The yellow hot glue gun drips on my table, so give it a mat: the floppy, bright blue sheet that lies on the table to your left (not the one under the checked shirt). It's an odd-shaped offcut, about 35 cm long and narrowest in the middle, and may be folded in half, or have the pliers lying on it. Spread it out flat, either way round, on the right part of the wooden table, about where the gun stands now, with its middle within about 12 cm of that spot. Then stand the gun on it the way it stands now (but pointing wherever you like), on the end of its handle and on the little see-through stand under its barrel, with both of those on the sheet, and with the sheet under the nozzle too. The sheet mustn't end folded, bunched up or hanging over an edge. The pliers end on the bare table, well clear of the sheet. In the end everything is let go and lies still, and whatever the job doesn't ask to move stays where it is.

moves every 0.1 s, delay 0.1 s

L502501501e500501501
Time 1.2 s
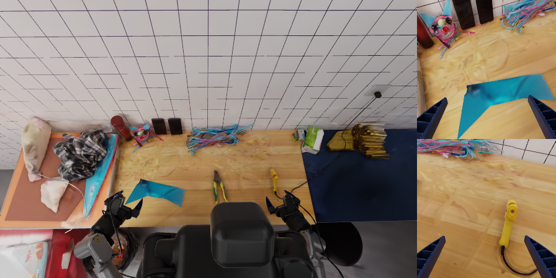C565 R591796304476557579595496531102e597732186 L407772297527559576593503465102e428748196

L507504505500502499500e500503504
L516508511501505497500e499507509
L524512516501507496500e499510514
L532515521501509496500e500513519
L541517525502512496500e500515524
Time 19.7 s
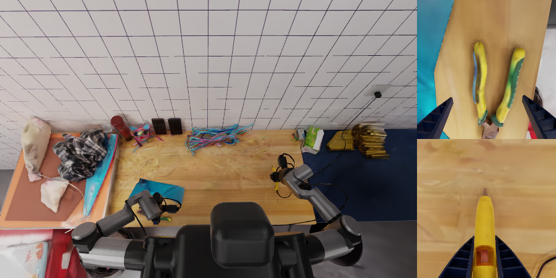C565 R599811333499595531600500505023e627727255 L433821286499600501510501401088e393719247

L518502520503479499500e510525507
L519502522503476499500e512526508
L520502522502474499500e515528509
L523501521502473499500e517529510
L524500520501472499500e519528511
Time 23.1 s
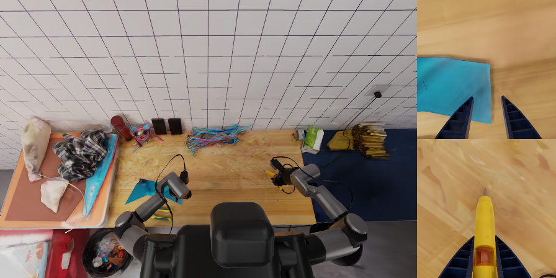C565 R595811330479595523574500567023e630721256 L462828307501600500599499486035e418750261

R500500498500483500490 L498505500
R500500498500482499490 L499503499
R499500498500482499490
R498500497500483500490 L500501499500500500465
R497501497500483500490 L500501499500500500465
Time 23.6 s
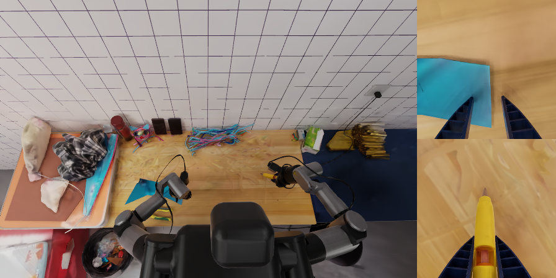C565 R594810328473595515547499588023e629721259 L462829307500600500599500486020e417750261

R498501497499483500490 L500501499500501500481
R497500498499482500490 L500501499500500500493
R497500498500482500490 L500500500500500500493
R496500497500483501490 L500500500500500500493e498496504
R497500497499485500490 L500496500e497495505
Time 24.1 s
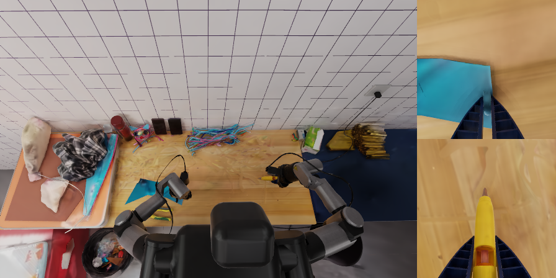C565 R593810327470595506518499598023e628721263 L462830306501600500599499486008e417750261

R498500499499487500490 L499493501
R498499500500488501490 L500492501
R499500499500494500490 L500494501
R499500499500495500490 L500495501
R498500498500492500490 L500494501
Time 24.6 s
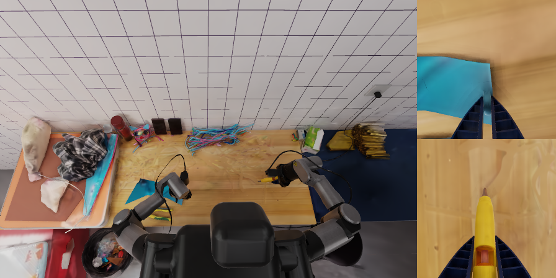C565 R592809326469595499497500600023e626721266 L462827306500600500599500485008e416748262

R498499499499492500490e499494508 L500493501
R498499499499492500490e499492509 L501493501
R503499501500494499490 L501495501e496493507
R502500500500495500490 L500496502e496492507
R501500499500495500490 L499496501
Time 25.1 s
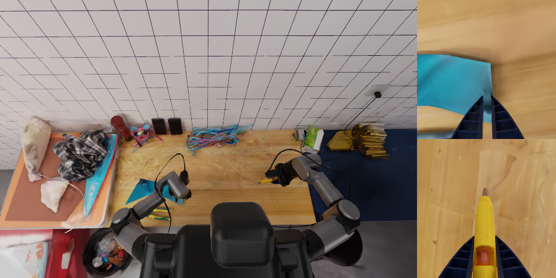C565 R591809326470595496485500599023e625720269 L462825306500600500599500486008e415746263

R499500499500495500490 L501496500
R498500499500494500490 L501496500
R499500499499494500490e499493506 L500496500
R500500499499495500490e500491507 L500495501
R503499500500496499490 L500496501e497493506
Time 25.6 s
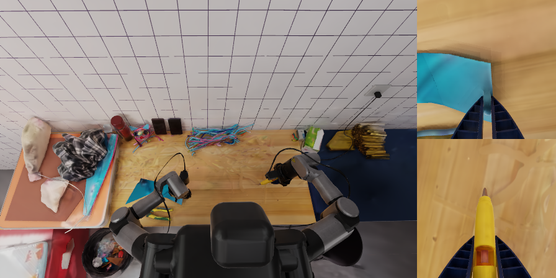C565 R591808325470595492474500597023e625718271 L462823306500600500599500485008e414745264

R501498499500491500490 L500497501e497492507
R500497499500486500490
R498498500500489500490
R498499499500489500490
R500498498500485500490e496493511
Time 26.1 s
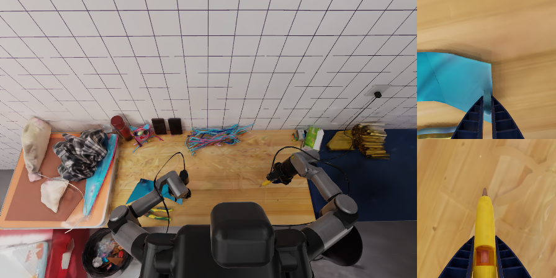C565 R591807325472595487458500591023e624717274 L462822306500600500599500486008e413743265

R499498499499489500490e497491510
R502499501500497499490
hold
hold
R501501498
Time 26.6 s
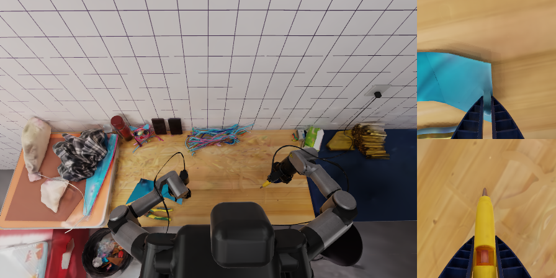C565 R591806325474595484447499585023e623715276 L462822306500600500599500486008e413743265

R501501498
hold
hold
hold
hold
L512501500499503499493e506503506
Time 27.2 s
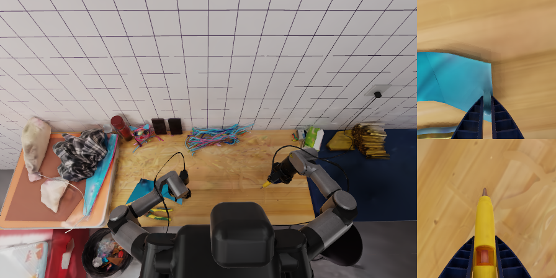C565 R591807325474595484447500585023e623715276 L462822306501600500599500486008e416744268

L542504498498512497493e522507518
L578505492498524494493e542511532
L601502485498533493493e559508541
L604499478499540496493e571501544
L593497474502542500493e577492540
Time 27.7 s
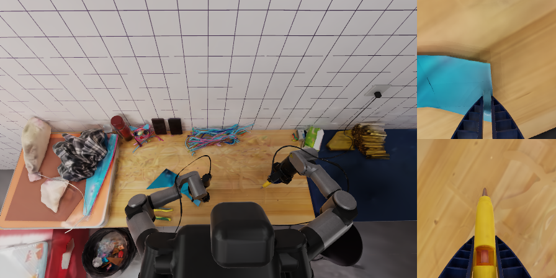C565 R591807325474595484447500585023e623715276 L495824302507600495586491450008e431746279

L572497474505540504493e572486531
L548498480507533505493e559484520
L527499489505520504493e536489510
L509500497502508502493e515495503
L501501500
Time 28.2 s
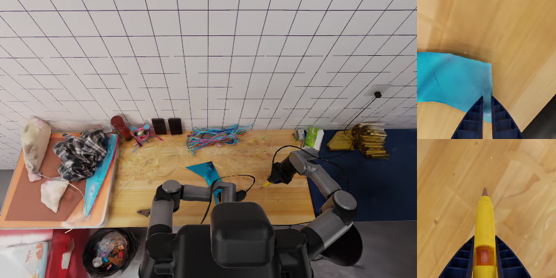C565 R591807325474595484447500585023e623715276 L523823292501600500547500412008e459741291

hold
hold
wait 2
L504501503502507500493
L509501505504515499493
L513500505505518498493
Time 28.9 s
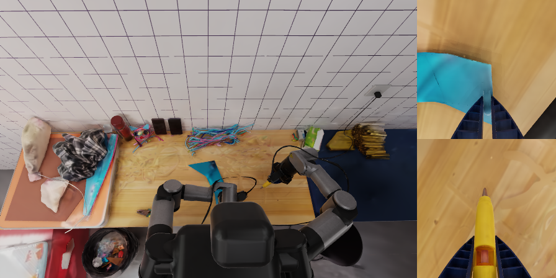C565 R591807325474595484447500585023e623715276 L525823293501600502536502407008e461740292

L512501505506517499493
L512501505506517499493
L513501505505518499493
L512500506505518499493
L512500505505518498493
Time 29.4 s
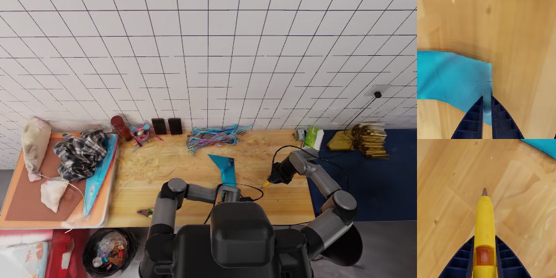C565 R591807325474595484447500585023e623715276 L531824296506599511504511401008e465738293

L512501505505517498493
L512501504505517499493
L513500505505518499493
L513500505505518498493
L512501506505517498493
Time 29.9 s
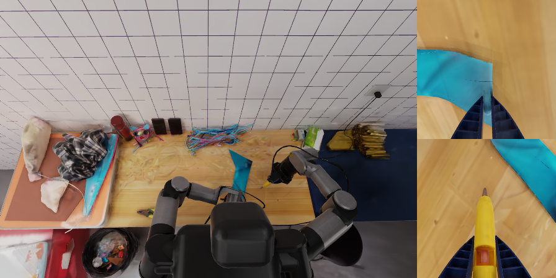C565 R591807325474595484447500585023e623715276 L536824299512598516475519405009e467735295

L511501505505517499493
L511501506505517499493
L513501505505518499493
L512501505505518499493
L512500505505518498493
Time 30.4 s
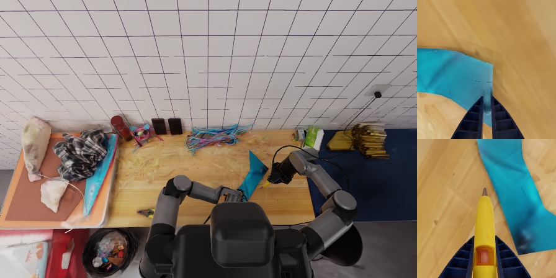C565 R591807325474595484447500585023e623715276 L543825302522596520443529423009e468732296

L511501505505517498493
L510501507505517499493
L511501507505517499492
L511501506505516499492
L507505502503510499492
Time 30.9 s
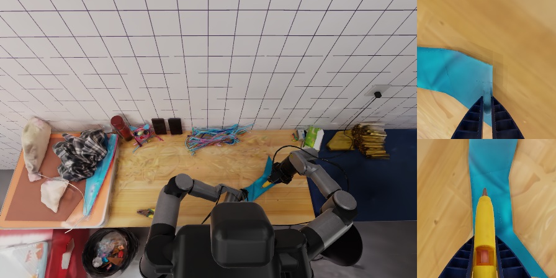C565 R591807325474595484447500585023e623715276 L548825305530593520424536445009e469730297

L503508501501504500492e499510495
L501506499501501500523e499510495
L502501498500499499523
L502499498500500500516
L501500498
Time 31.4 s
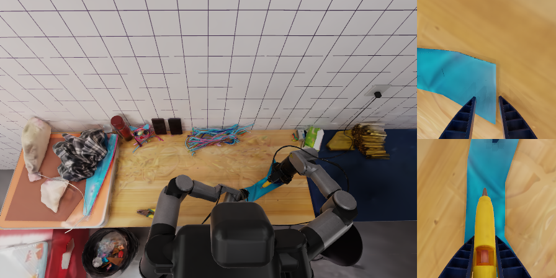C565 R591807325474595484447500585023e623715276 L549827306532593520422538451030e469732296

L502500498
L501500499
hold
L500495500
L500490500
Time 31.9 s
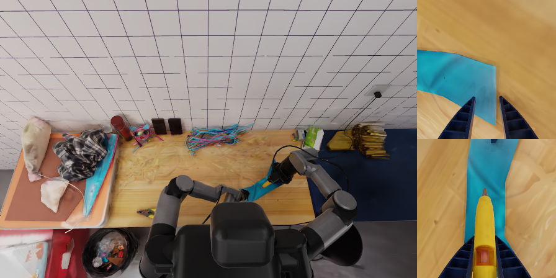C565 R591807325474595484447500585023e623715276 L549827305531593520421537451030e469732296

L500487500
L500487501
L500487501
L501487500
L500487500
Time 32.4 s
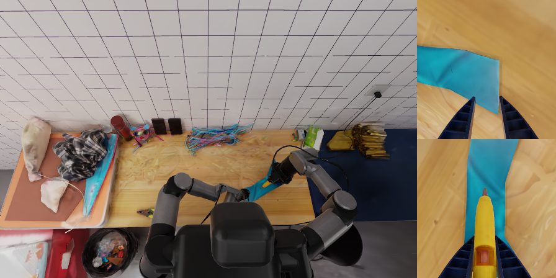C565 R591807325474595484447500585023e623715276 L549821305531593520421537451030e468729298

L500487500e494498502
L500492501e495501500
L501498500
hold
hold
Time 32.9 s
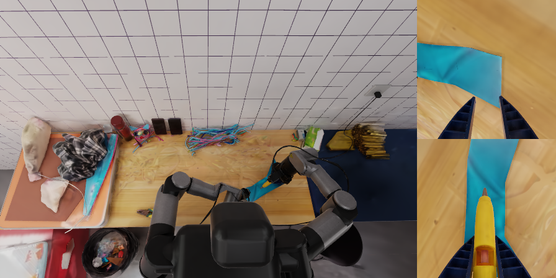C565 R591807325474595484447500585023e623715276 L549818305531593520421537451030e466728298

hold
R500505500 L497497500
R500510500 L494495499
R499514500 L492495498
R499514499 L492495499
R499514499 L492495499
R500514499e496501505 L492495499
